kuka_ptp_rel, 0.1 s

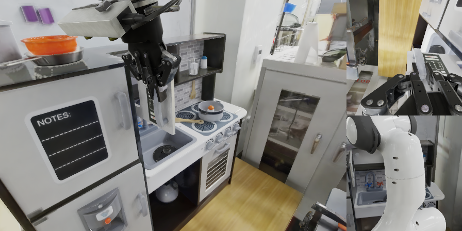R joints 19 7 11 -96 -12 97 112, 524 241 313, 2 -21 -98, 99 15 -1, 18. Camera 238 455 458, 65 -58 -49, -68 -74 -3

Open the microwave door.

PTP_REL {A1 -0.04, A2 0.00, A3 0.06, A4 0.01, A5 0.02, A6 0.00, A7 -0.03}
GRIP(0.0)
